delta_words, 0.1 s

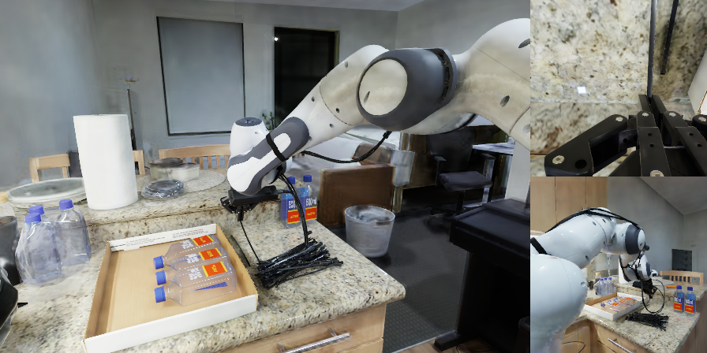R -87 362 886, -14 91 38, -94 1 -35, 7. Camera 438, 0 25 97, 100 1 0

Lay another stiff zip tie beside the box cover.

R left 13 down 27 away 15 tipaway 2 ccw 1 tipleft 1 close 7
